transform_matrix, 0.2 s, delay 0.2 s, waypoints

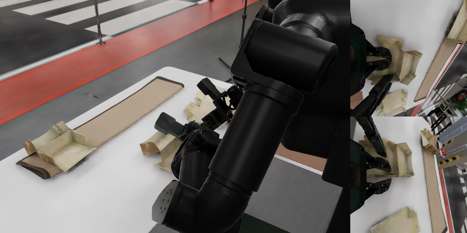R 348 -90 31, 64 14 -75, -1 -98 -19, 29. L 336 0 19, 51 -37 -77, 0 -90 43, 0. Camera -95 757 737, 43 -73 -54, -86 -51 0
right matrix: 0.765 -0.008 0.643 0.348 -0.125 -0.983 0.137 -0.090 0.631 -0.186 -0.753 0.031; gripper: 0.029
left matrix: 0.859 -0.002 0.512 0.336 0.220 -0.902 -0.372 0.000 0.463 0.432 -0.774 0.019; gripper: 0.000

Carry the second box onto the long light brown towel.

right matrix: 0.761 -0.007 0.649 0.348 -0.107 -0.988 0.115 -0.096 0.640 -0.157 -0.752 0.030; gripper: 0.000
left matrix: 0.862 0.003 0.506 0.334 0.217 -0.906 -0.364 0.003 0.457 0.424 -0.782 0.016
